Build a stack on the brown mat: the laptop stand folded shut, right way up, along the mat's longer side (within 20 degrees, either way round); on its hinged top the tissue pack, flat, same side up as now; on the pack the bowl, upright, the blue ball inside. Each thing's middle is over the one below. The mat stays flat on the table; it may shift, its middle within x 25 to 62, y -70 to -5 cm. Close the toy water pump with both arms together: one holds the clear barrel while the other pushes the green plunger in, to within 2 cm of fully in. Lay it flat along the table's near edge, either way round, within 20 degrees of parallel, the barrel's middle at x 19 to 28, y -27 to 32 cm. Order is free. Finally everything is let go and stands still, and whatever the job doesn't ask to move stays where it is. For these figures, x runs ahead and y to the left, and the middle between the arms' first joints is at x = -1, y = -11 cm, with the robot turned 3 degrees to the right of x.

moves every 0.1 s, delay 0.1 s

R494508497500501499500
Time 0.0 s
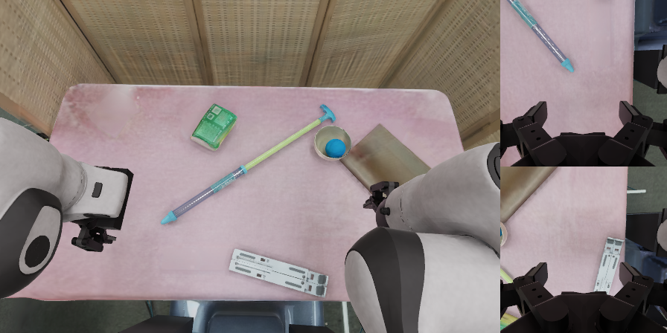C569 R558639266500600501494501400085e551557147 L434643273500600499493499400085e427557156

R487516494500502498500
R481524491500503497500
R480524491500503496500
R481524491499503496500
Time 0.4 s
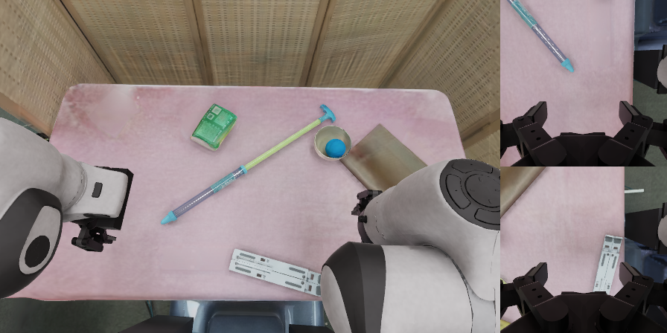C569 R552647263504600500490500400085e550558146 L434643273500600499493499400085e427557156

R480524492499503497500
R480524492500503497500
R480524493500503497500
R479525492500503496500
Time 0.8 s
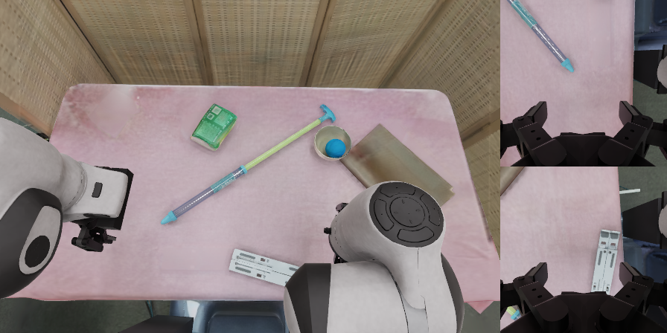C569 R544657259510600498486500401085e549558147 L434643273500600499493499400085e427557156

R479525492499503497500
R480525492499503497500
R480524492500503497500
R480525492500503496500
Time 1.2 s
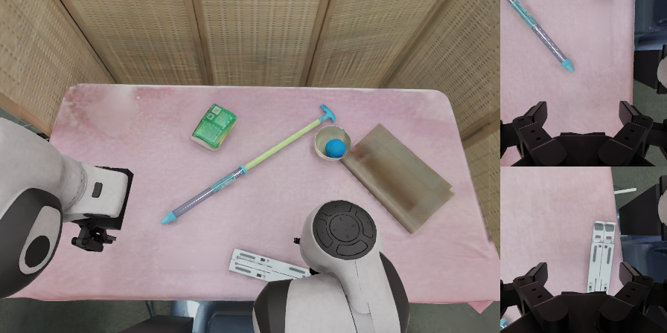C569 R537666256514599497482499402085e548556150 L434643273500600499493499400085e427557156

R479525491500503496500
R480525492499503497500
R481523493499502497500
R488515495
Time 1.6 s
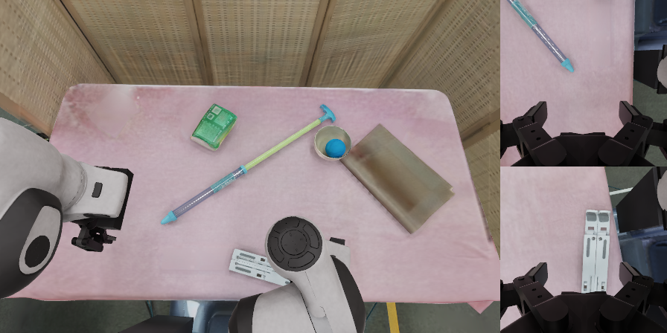C569 R529676252519598495478500402085e546554156 L434643273500600499493499400085e427557156

R489512496500502498500
R490511496
R488514495500501498500
R490511497
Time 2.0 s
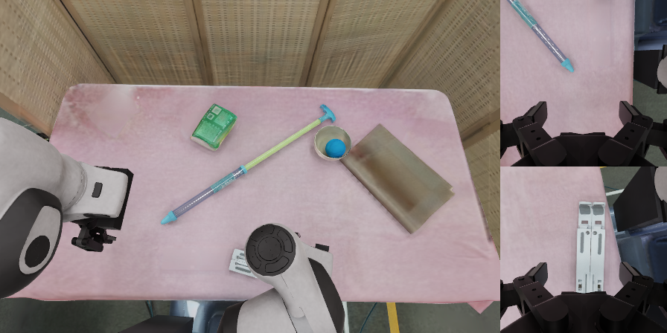C569 R524682249522597494476500403085e545552161 L434643273500600499493499400085e427557156

R493508498500501499500
R494507499
R495506499499501499500
R496505500
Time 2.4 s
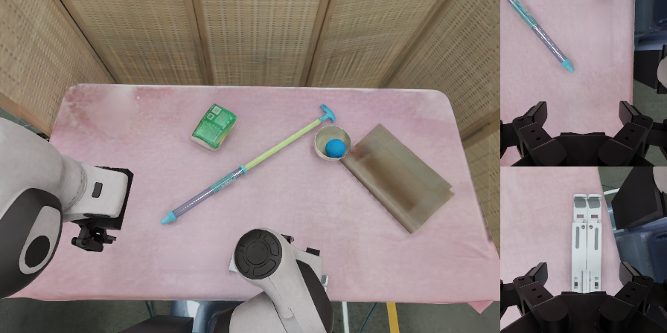C569 R521685248523597494475500403085e544551165 L434643273500600499493499400085e427557156

R495505499
R495506499500501499500
R496505499
R498502501
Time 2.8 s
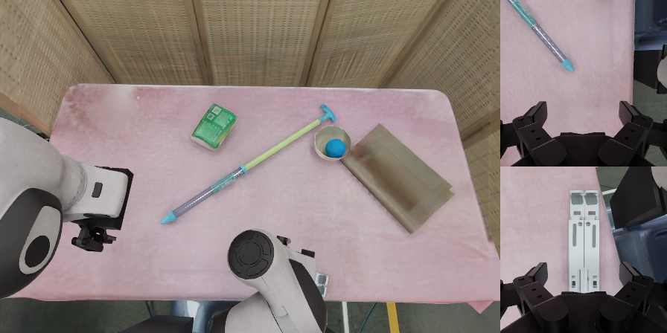C569 R520687248523597493474500404085e543551167 L434643273500600499493499400085e427557156

hold
hold
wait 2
R500509500
R500518499
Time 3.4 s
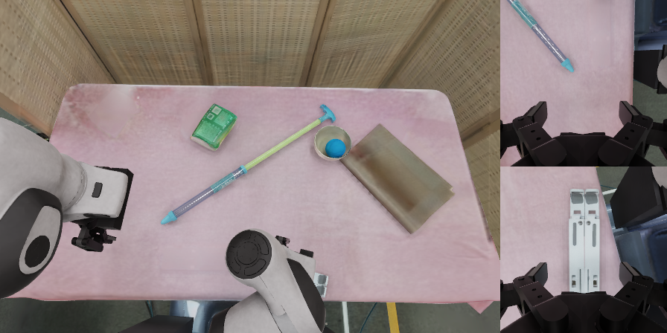C569 R520687248524597493474500404085e542551170 L434643273500600499493499400085e427557156

R500530499500500500494
R500533500501500500494
R499534501501501500495
R499534501
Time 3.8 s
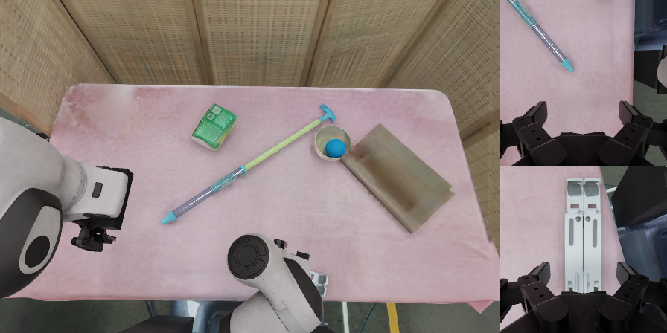C569 R520700247524597493473500404079e541550186 L434643273500600499493499400085e427557156

R500528501
R499522502
R500514502500500500489
R499512501500500500489
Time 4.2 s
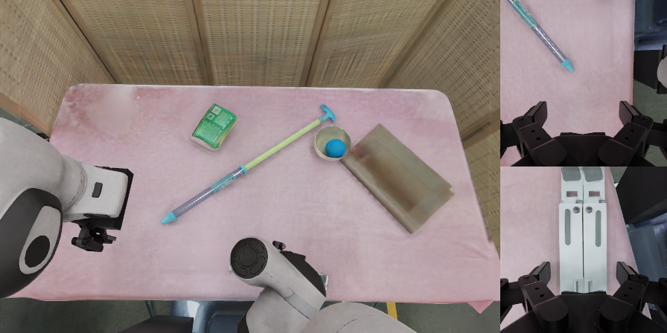C569 R520709247524597493473500404076e543552202 L434643273500600499493499400085e427557156

R500507500500500500460
R500502501501500500460
R500499500501500500460
R500499500500500500460
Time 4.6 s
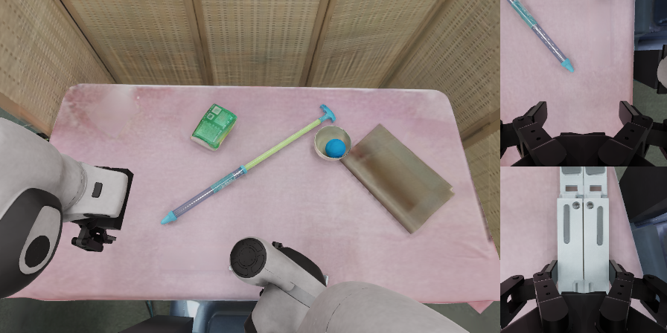C569 R519712248524597493473500404057e545553208 L434643273500600499493499400085e427557156

R500500499500500500460
R500500500500500500460
R500493500
R500485500
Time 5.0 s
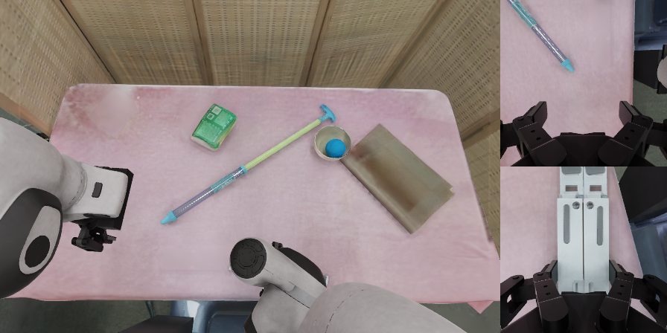C569 R519711248523597493473500404057e544552203 L434643273500600499493499400085e427557156

R501475500
R501472498
R500477498
R500483498
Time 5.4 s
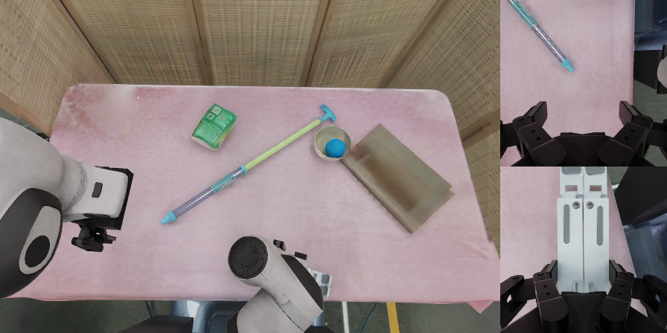C569 R519702248524597494473501404057e540550190 L434643273500600499493499400085e427557156

R501493499
R501498500
hold
hold
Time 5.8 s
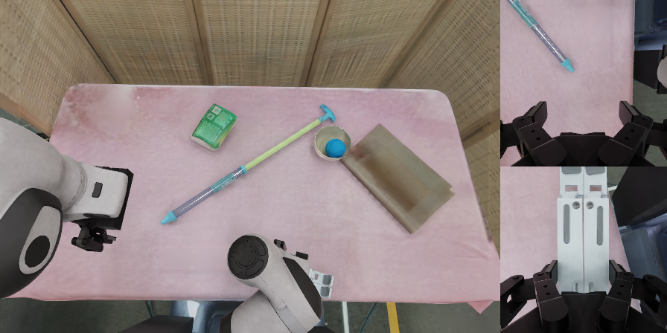C569 R519699247524597493473500404057e540550184 L434643273500600499493499400085e427557156

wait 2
R510499508500501500490
R520498516500503500490
R528496522500505500490
R527497521500504500490
R526496520500504500490
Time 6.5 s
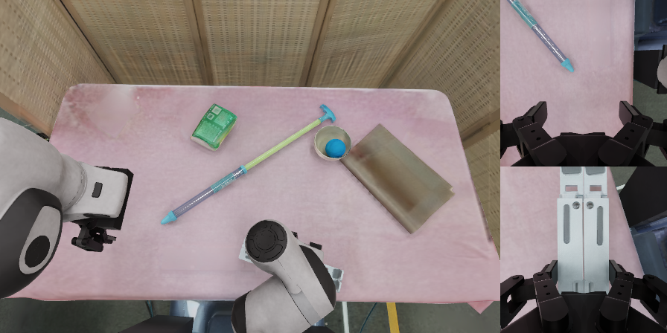C569 R528698254523597492468500405057e541550186 L434643273500600499493499400085e427557156

R527496521500504500490
R527496522499504500490
R526497521499504500490
R526497521499504500490
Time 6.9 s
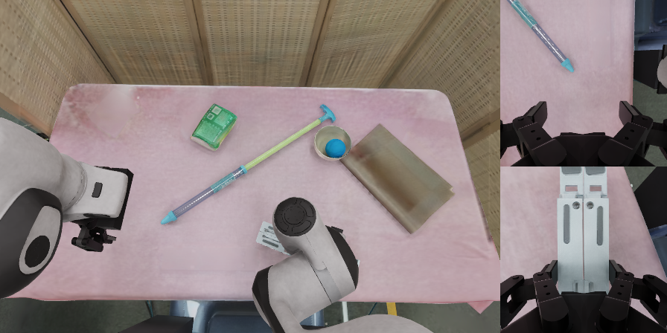C569 R540696263522597490461500408057e544550192 L434643273500600499493499400085e427557156

R527496521500504500490
R527496521500505499490
R526496521500504499490
R526496521499504500490
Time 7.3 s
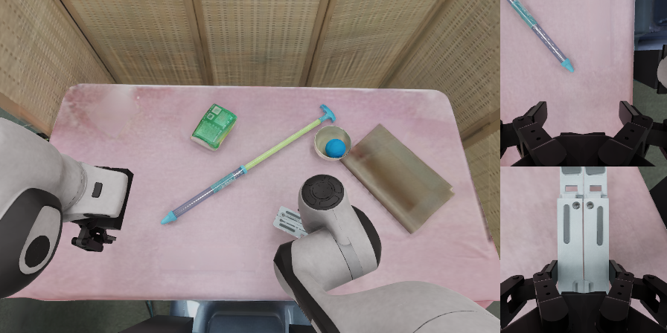C569 R550695271522597489456500410057e548550197 L434643273500600499493499400085e427557156

R527496521499505500490
R527496521500504500490
R526497522500504500490
R526497521500504500490
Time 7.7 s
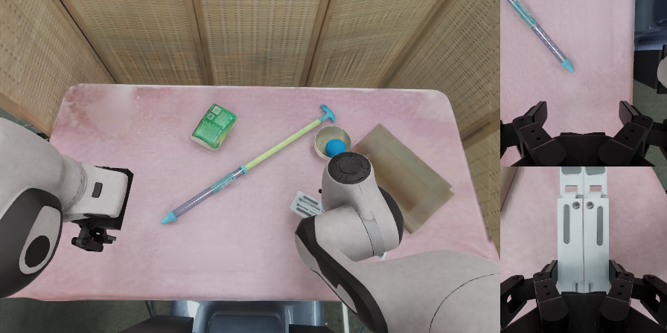C569 R562693281521597488449500414057e554551204 L434643273500600499493499400085e427557156

R527496522499504500490
R527496521499504500490
R526496521499504500490
R526496521500504499490
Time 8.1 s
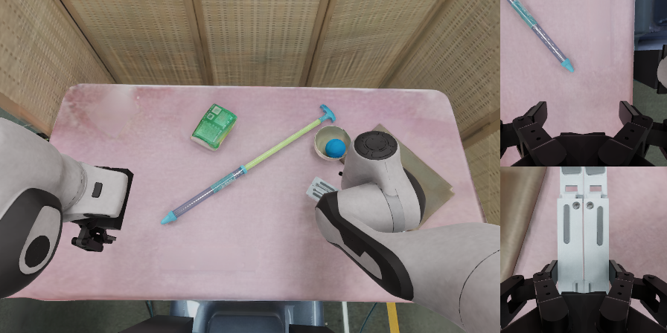C569 R574692290520597486443500418057e559553210 L434643273500600499493499400085e427557156

R526496522500505499490
R526496521500505500490
R526496522499504500490
R527496521499504500490
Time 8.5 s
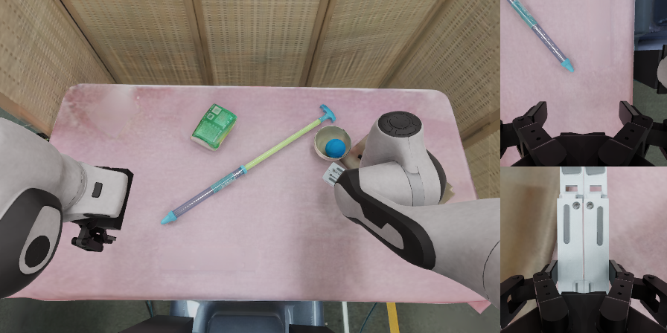C569 R584691297519597485438500421057e564556215 L434643273500600499493499400085e427557156

R526495522500504500490
R526495522500504500490 L507507506500497500500
R526496521499504500490 L514514512500494500500
R525496521499505500490 L521522517500492500494
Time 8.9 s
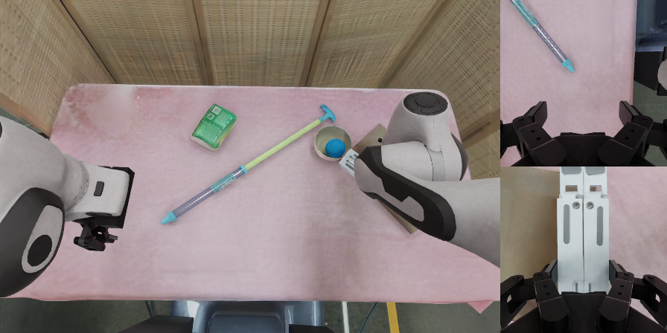C569 R595689306519597484433500425057e569559220 L435644274500600499496499400085e428556158

R526496522500505500490 L521523518500492500494
R527496521500504500490 L520520518500492500492
R525497522500504501490 L521520519500491500500
R523505521499505501490 L522521519500491500494
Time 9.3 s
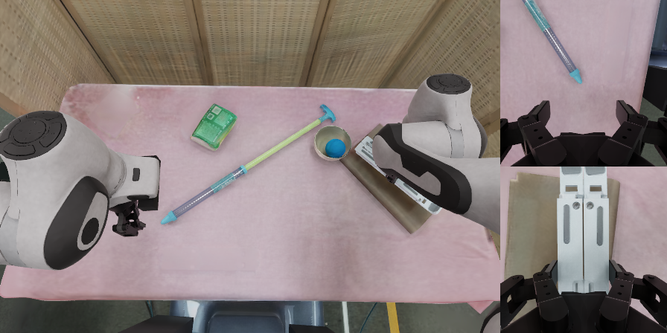C569 R606688315518597483428501430057e575564226 L443653281500600499508499400077e430552169

R522512519499505501490 L522522518501491500500
R516523515499505500490 L521521518501491500494
R512528512500505500490 L520521518500492500500
R506530508500503499490 L521521519500492500494
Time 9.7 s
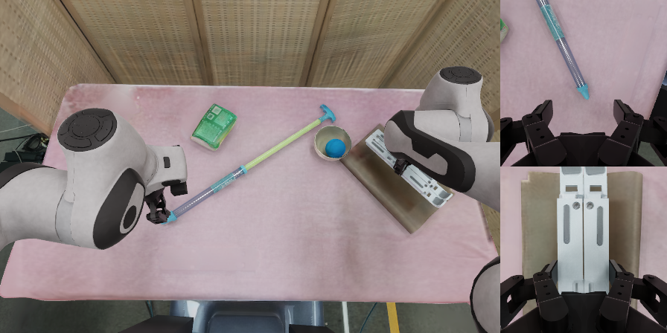C569 R615695321515597480423499436057e580572234 L452662288500600500521500402070e432549182

R505530506500502500490 L521521519500491499500
R502524503 L520521518500491500494
R501518503 L519521518500491500500
R500512502 L520521520500492500494
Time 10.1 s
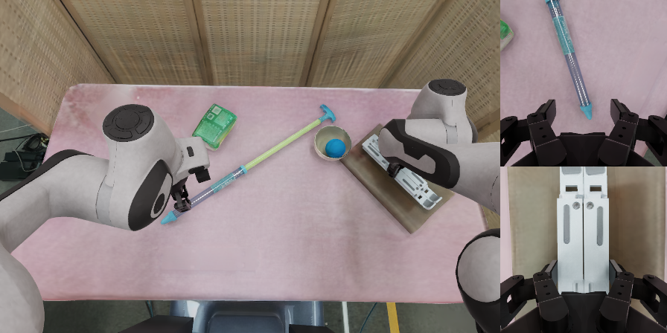C569 R617708323515597480422499438057e583579240 L462672296500600499535499406062e434549198

R499510501 L520521519500492500500
R500505501 L520522519500491501494
L520522519501491501500
R500499501501500499514 L520522518501492500494
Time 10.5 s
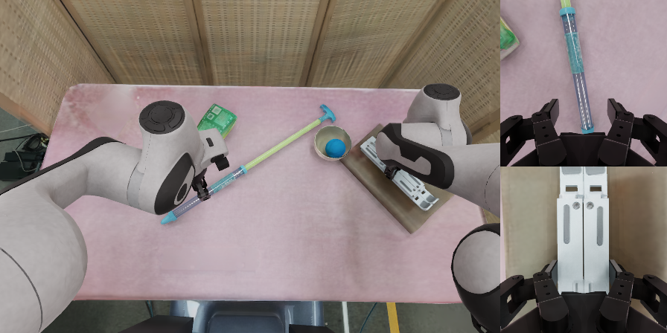C569 R616711323515597480422499438057e583581241 L469680302500600499545499411057e436551210

R499499501501500500513 L520521518500492500500
R499500501500500500513 L518519517500492500495
R499500500500500500507 L518517516500493501500
R500493500 L509509509500496501500
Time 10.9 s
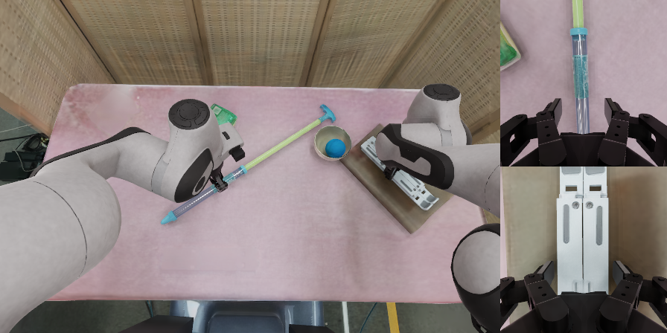C569 R616711323515597480422500438070e583580241 L478689310500600500557499418050e438556223

R499486500 L502503503
R500475499 L498499500
R499473499
R498481499
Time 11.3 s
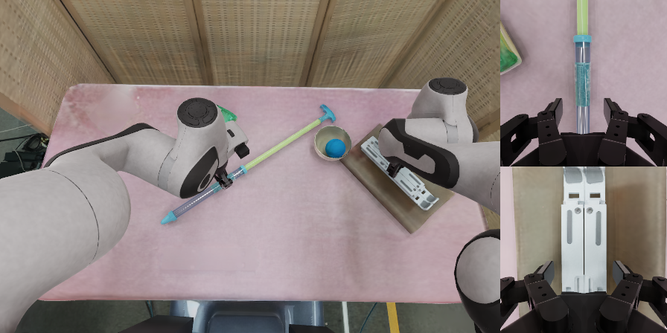C569 R617702323516597481422500438070e582577239 L478690311500600499558500418050e438557225

R498487499
R499489499
R500486499
R499488499
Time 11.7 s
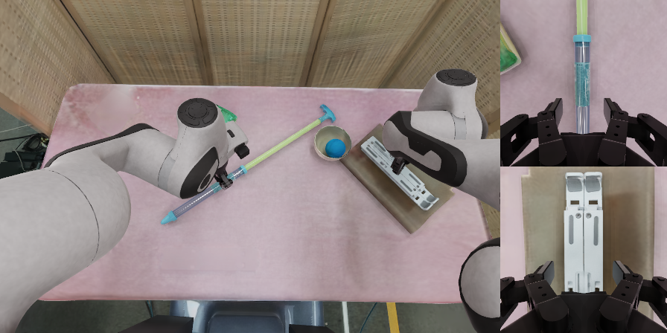C569 R617696323516597481422500438070e580574237 L478690311500600499557500418050e438557225

R499493499
R499494499
R499492499
R499492499
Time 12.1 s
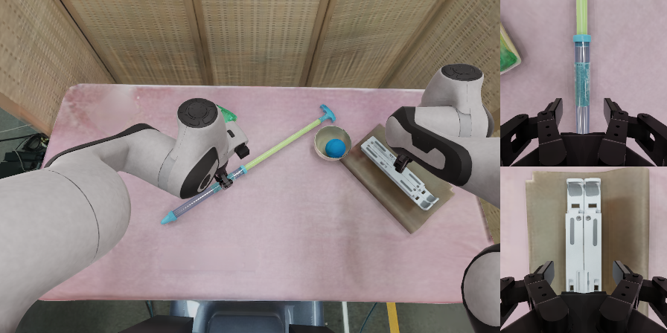C569 R617694323516597481422500438070e580573235 L478690311500600499557500418050e438557225

R499493499
R500497499
hold
hold
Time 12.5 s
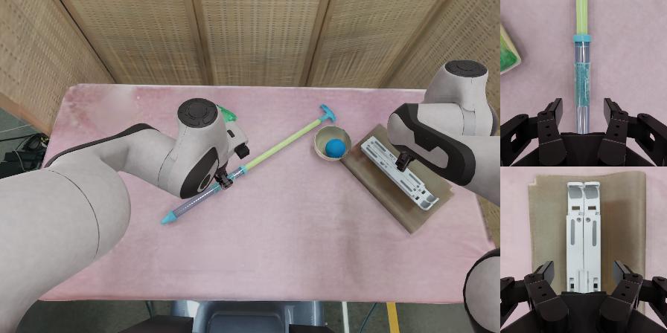C569 R617692323516597481422500438070e579572235 L478690311500600499557500418050e438557226

hold
L499507500
L499515500
L500525501
L500529502
